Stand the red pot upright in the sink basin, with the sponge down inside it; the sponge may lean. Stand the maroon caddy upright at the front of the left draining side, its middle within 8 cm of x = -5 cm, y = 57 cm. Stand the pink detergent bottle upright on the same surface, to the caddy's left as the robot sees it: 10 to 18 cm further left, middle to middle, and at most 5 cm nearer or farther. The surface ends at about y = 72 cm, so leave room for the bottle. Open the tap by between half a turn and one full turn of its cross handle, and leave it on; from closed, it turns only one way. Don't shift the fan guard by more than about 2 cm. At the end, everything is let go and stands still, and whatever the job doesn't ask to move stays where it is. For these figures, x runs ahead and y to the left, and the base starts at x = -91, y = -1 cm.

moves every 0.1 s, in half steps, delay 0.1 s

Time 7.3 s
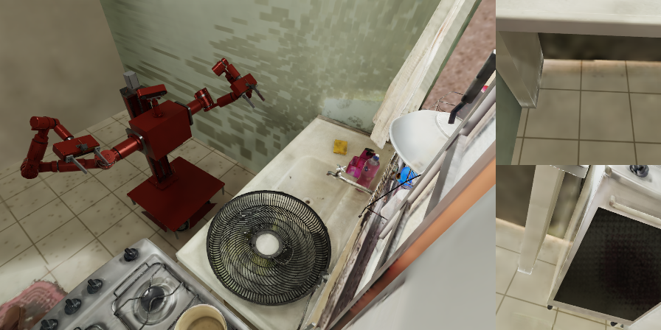C545 R333702448573537443453468418094e240719459 L518699579564560451441497419094e499711630 E474529

R500480500e492472498 L500478500e511474497
R500468500e494462499 L500470500e510464498
R500478500e495470497 L500478500e510472498
R500488500e495482497 L500490500e511484497
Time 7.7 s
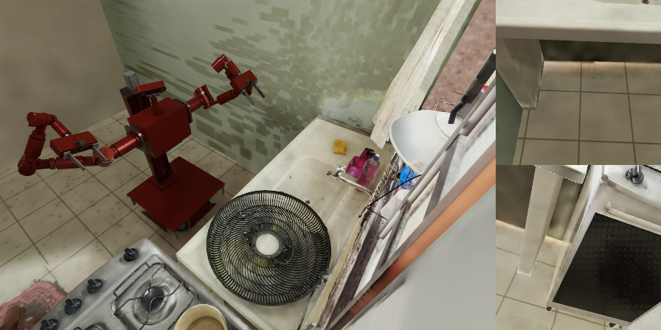C545 R333698448573537443453468418094e240715459 L518695578564560451441498420094e499706629 E474529

Re495490497 Le509492496
Re495492497 Le509494496
R499496502e496492500 L500496500e505492498
Re496496500 Le504496500
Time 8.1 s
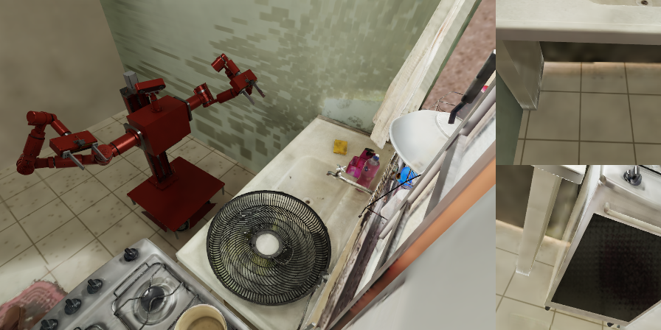C545 R333697448573537443453467418094e239713459 L518695578564560451440498420094e500705629 E474529

hold
hold
hold
hold
hold
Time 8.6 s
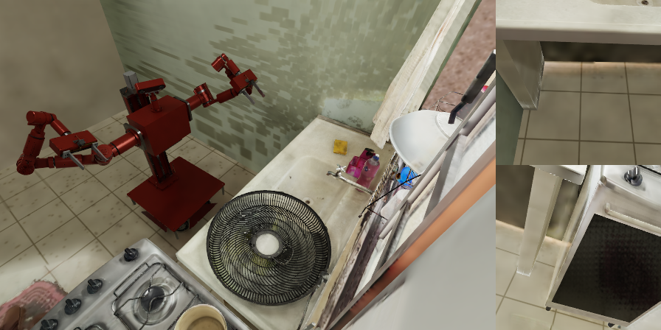C545 R333697448573537443453467418094e239713459 L518695578564560451441498420094e500705629 E474529

R500484500e500484500 L500484500e500486500
R500470500e500470500 L500472500e500472500
R501466498e498464499 L500466500e503464499
R501468498e496462498 L500464500e505462498
R500464500e496458498 L500462500e505458498
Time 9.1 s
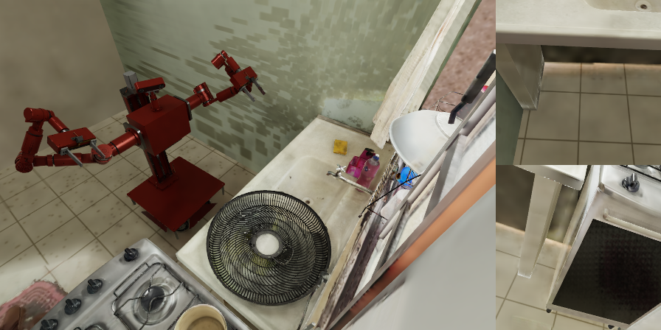C545 R333692448573537443453468418094e240709459 L518690579564560452441497419094e499700630 E474529

R500466500e494458499 L500464500e508462497
R500462500e494456499 L500462500e508458497
R500462500e496458498 L500464500e507460499
R500466500e495458497 L500466500e508462497
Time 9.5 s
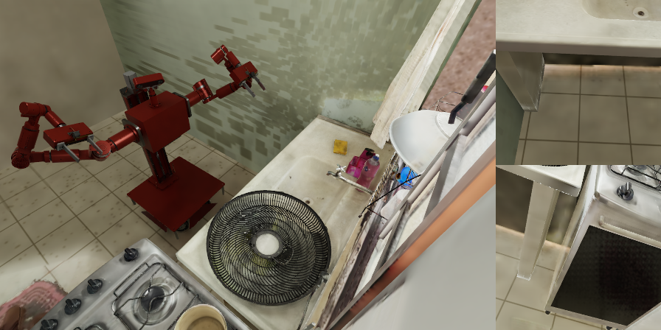C545 R333685448573537443453468418094e240702459 L518682579564560451441497419094e499693630 E474529

R500462500e494456499 L501462498e509458496
R500464500e494458499 L500462500e508458497
R500468500e495458497 L498466499e510460498
R499462502e495454497 L498464499e511458497
